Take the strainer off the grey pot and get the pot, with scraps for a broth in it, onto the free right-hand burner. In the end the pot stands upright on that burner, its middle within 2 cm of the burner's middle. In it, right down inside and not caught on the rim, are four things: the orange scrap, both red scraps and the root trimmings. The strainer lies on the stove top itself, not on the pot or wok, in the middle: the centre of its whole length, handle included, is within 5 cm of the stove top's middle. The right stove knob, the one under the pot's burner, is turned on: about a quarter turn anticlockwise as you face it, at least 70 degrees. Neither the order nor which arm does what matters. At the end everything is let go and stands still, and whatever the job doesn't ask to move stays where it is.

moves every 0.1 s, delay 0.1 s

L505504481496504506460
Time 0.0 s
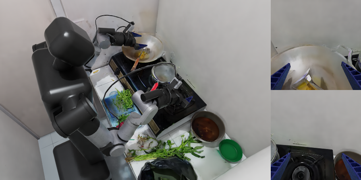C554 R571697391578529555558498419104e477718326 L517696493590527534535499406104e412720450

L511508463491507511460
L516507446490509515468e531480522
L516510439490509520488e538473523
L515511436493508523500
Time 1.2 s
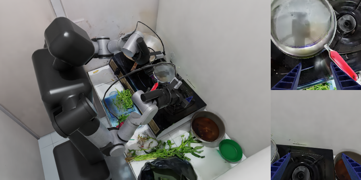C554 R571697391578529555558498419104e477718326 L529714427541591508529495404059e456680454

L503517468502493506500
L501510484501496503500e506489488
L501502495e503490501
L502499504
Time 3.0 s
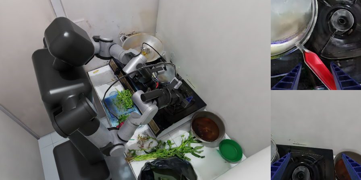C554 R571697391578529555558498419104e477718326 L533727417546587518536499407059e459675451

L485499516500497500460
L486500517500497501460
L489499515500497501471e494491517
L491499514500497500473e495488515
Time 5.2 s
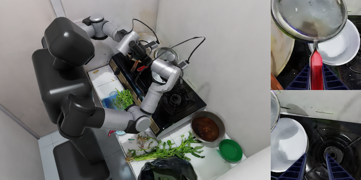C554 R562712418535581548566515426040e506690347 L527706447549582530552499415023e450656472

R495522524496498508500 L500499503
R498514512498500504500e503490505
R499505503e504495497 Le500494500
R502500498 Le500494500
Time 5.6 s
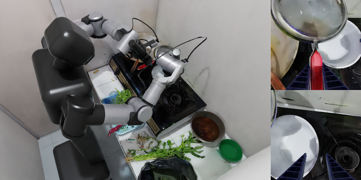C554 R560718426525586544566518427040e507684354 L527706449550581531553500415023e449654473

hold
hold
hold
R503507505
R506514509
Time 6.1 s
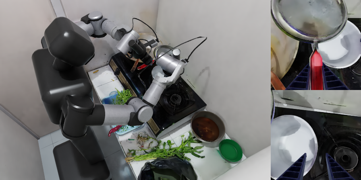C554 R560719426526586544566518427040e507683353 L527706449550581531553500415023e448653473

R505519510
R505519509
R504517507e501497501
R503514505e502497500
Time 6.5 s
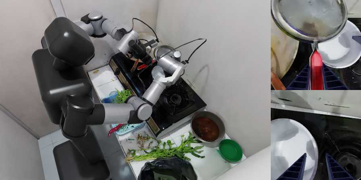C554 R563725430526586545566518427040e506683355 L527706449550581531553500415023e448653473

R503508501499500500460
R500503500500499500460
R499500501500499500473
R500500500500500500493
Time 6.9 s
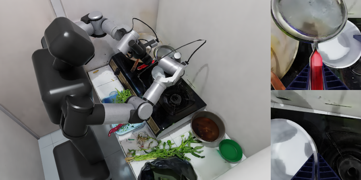C554 R563728431525586544566518427006e507682355 L527706449550581531553500415023e448653473

R500500500500500500495
R500500500500500500495
R500500500500500500495
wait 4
R501490498
R501479497
R508470487
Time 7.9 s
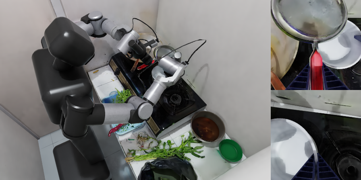C554 R563726430525586544566518427006e507682355 L527706449550581531553500415023e448653473

R513469477
R520478465
R521486462
R522495458
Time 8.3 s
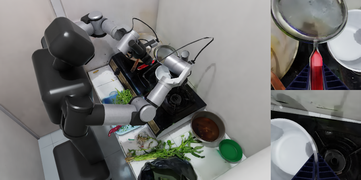C554 R569717419525586544566518427006e511678349 L527706448550581531553500415023e448653473

R521500458
R519505461
R518508464e505496475
R514511473e503497479
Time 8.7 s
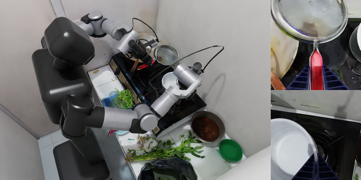C554 R578717403525586545566518428006e513678340 L527706448550581531553500415023e448653473

R512514477
R505515488
R503513494
R501507499
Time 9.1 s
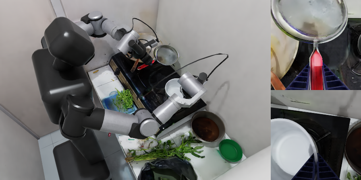C554 R582723395526586544566518427006e514678334 L527706448550581531553500415023e448653473

R500503500
hold
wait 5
R499501500500500501527 L496506486503496497490
R499501500500500501527 L493512472506493494490
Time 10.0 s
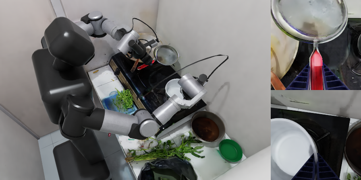C554 R582724395525586545566518427009e514678334 L527706448550580533555500416023e450653471

R496485493500500500520 L488521457508497498490
R493469486 L485526457510498502490e526500457
R480467474498502501500 L485534459508502507490e522499457
R465474466496503504500 L488537466507504510490
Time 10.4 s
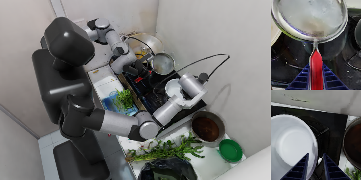C554 R578718391524587543565519426031e514678329 L522716432548576543559509420023e458656459

R457493462496502503500e490510452 L500540488499504507490
R455508461498502501500e483515443 L510541506493504504490
R453527462496503499500 L514533522491499500490e489510524
R454532467497505497500 L514524522490496497490e488507524
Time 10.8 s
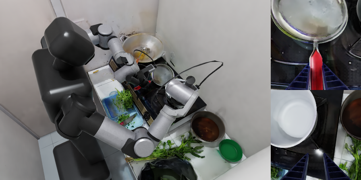C554 R561717375522590539561518423031e509683312 L522732428544581538553510416023e460661455

R454537472497505495540 L510515519492495497490
R456539474496506495540e462510451 L505513512494495499490
R455541478496506495539e462503454 L503506503497497500490
R453543478495504495520 L501501502
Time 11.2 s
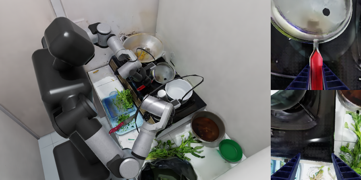C554 R543732364531590532554511416069e494692294 L526738434544584532558501419023e456664461

R451544482496504497508
R452544484496504497500
R456540486496503499500
R458537488497503500500e466506488
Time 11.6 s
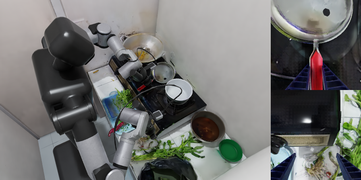C554 R525750355538589523548502412083e477697283 L526738434544584533559500419023e456664461

R469531489498504500500
R474527490499504501500
R488514494500503500500
R495505498
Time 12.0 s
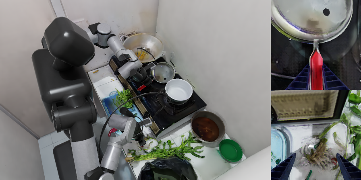C554 R514762351540590519543500410083e466700280 L526738434544584533559500419023e456664461

hold
R501499501
R501499501
R501499501
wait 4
R502505499 L500500500500500500520
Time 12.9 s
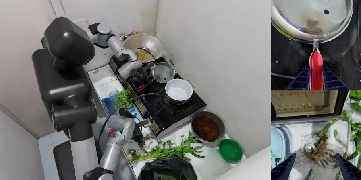C554 R513763350540590519542500409083e465700279 L526738434544584532559500419023e456664461

R503511499 L500500500500500500520
R502514498 L501484500499500500517
R501513499 L502469500
R501511499 L513453503497504491500
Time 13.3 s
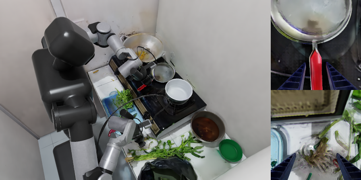C554 R514766351540589519542500409083e464700280 L526734434543584532559500419042e456662463

R501509499 L521448506495508484500
R500507499 L516452508499509479500
R499506499 L509460505503510477500e477501528
R499504499499500501494 L501471504506509478500e479509524
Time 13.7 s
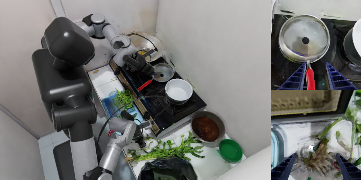C554 R515769351540590519542500409083e463701280 L533713438566571525549485414042e449655472

R500502499499500501494 L498475506507507478500
R500500500500500500488 L493478507510505478500
R500501499500500500488 L490481510511502479500
R499501500500500500488 L486484512512499480500
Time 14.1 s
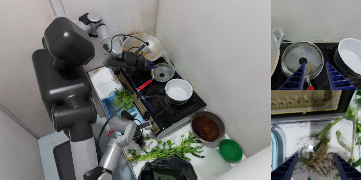C554 R515770351540590519542500409073e463701280 L533700441588540526536482408042e442659479

R499501500500500500488 L483485515513496480500
R499501499500500500488 L474487522513492482500e494527501
R499501499500500500494 L466488528512488485500e493529501
R499501499500500501494 L464495529507486492500
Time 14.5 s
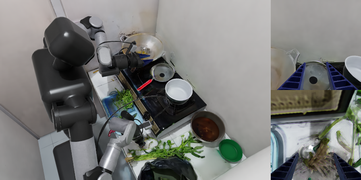C554 R515770351540590519542500409071e463701280 L525691450592506539540489409042e438668480

R499501499500500501494 L466500526502486498500
R499501499500500500504 L464502528499484502494e449594488
L458510537494480505494e445593473
L454515540491478507500
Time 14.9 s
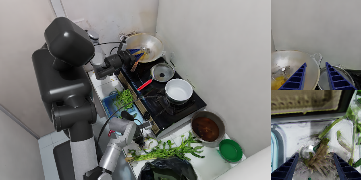C554 R515770351540590519543500409071e463701280 L511689461581500558558493419039e427692476

L451518540491477508500
L450523540490477509500e466551441
L450527539489477510500e473538441
L451532537488478510500
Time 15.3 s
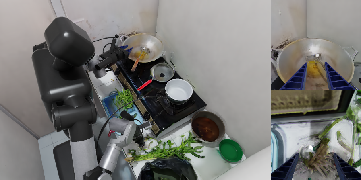C554 R515770351540590519543500410071e463701280 L491695477558517580581493442037e412717457

L452535535489480509500
L453538532489483509500e476512471
L454542529489486509500e473509473
L456546523488490507500
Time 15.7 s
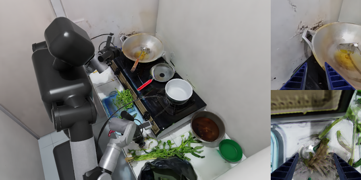C554 R515770351540589519543500409071e463701280 L472709490532536588594497467037e403723443

L457548519487493507500
L457549513488497506500
L457551508489500505500e445495485
L456553500490503506500e436488483
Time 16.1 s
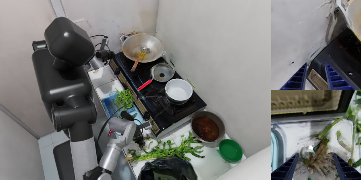C554 R515770351540589519543500409071e463701280 L455729496523553581596499473037e386723438

L456552495491504506500
L456549488494506506500
L455547483497506505500
L456543480498504505500
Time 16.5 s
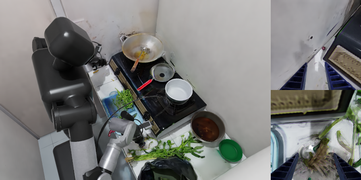C554 R515770351540589519543500409071e463701280 L439749494525562574594502467037e361715431

L456536481499502504500e459465484
L462526487498500500500e467467488
L466520492497498497500
L480510498498498498500
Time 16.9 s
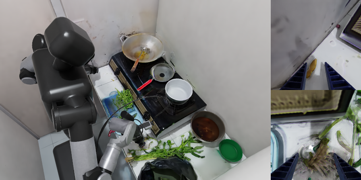C554 R515770351540589519543500409071e463701280 L424761488527564572594501465037e344702425

L491505499
hold
hold
hold
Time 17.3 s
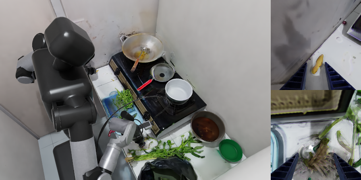C554 R515770351540589519543500409071e464701280 L421763487526564572594500466037e341697423

R502486499500500502500 L499501499503504498494
R505472499501499503500 L499501499505508496494
R519451510502498499500 L495505496507510496494
R524442518502497498500 L495504497509511495500
R530437528504497497500 L493507496508510495500
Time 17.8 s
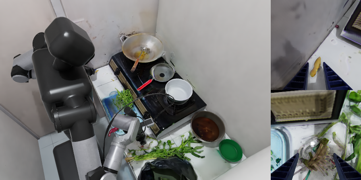C554 R516758351535592520544502410070e472698281 L422762487539555574589497455030e338692420

R532438531503497497500 L494506497508510496500
R535440536503498496500 L494506498508508497500
R536443538502498497500e559470534 L494507498507506497500
R536447541502499498504e556462536 L495508498507506497500
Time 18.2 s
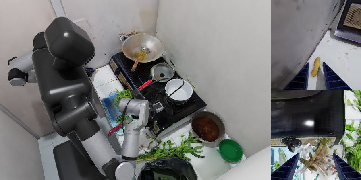C554 R527735364535591524547505412069e491694293 L421763487553542574582497443029e338690413

R539450540501499497500 L496508498507506497500e495500525
R539456543 L498509498507506497500e497504531
R541459545e533464547 L500511497507506497500
R544468547500500499500e527461546 L500514498504504499500
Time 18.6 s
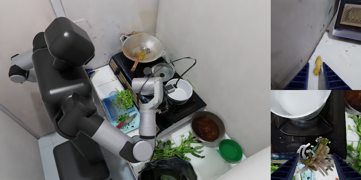C554 R542717381536590525548505413069e509681310 L420765486561530573577499436029e337691419

R548475547499500499500 L501516499
R548495545498500499500 L501510500
R549510543 L500506499
R537528531498501499500e501492535 L500504499
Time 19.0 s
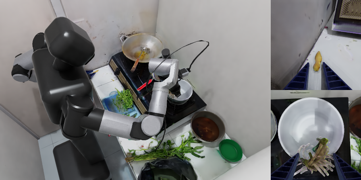C554 R560712399537590523549502413069e516671329 L420769487563528573576500434029e338694423

R527536520e498500524 L500504499
R517535510 L500502499500500499494
R510530506500501499500 L500501498500500499494
R505516502 L500501498500500500488
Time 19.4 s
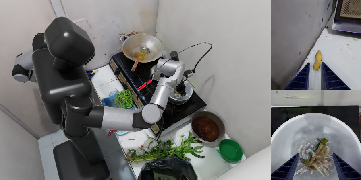C554 R570726407538590521548500412069e515671339 L420770487563528573576500435025e339694423

R501504502 L500501499500500501488
R501496503 L500501499500500500490
R501496503 L500501499500500500494
R501496503 L500501499500500500495
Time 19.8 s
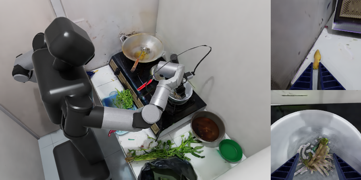C554 R571729407538590521547500412069e515673340 L420770486563528573576500435015e339695423

R501496503 L500501499500500500495
R501497502 L500501500500500500495
R501498502 L500501500500500500504
hold
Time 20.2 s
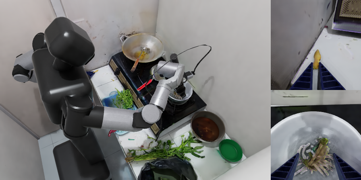C554 R571728407539590521548500412069e515673340 L420770486563527573576500435014e339695423

hold
hold
hold
R500500500500500500514 L508490501500498497500
R500500500500500500511 L517480502499495494500
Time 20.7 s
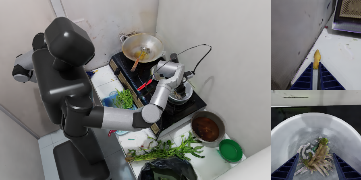C554 R571728407539590521548500412071e515672340 L420770486563527573576499435014e339695422

R495484498500499501507 L517478505500496501500
R490469496501497501500 L512483506501498510500
R482456487503496500500 L507486506502499512500
R473455476502496500500 L505488505502500511500e503499485
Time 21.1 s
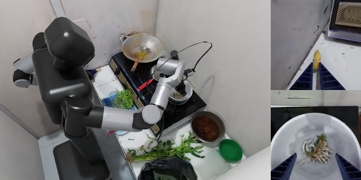C554 R568720406537590523550502413079e516670336 L426765487558532575578505438014e341695414

R466475462501496500500 L502491504502500511500e498498500
R462495454501496500500 L504492501501501511500
R461517450499497501500e488500435 L505493500501501514500
R463526453e482497437 L506492501502502517500e496503525
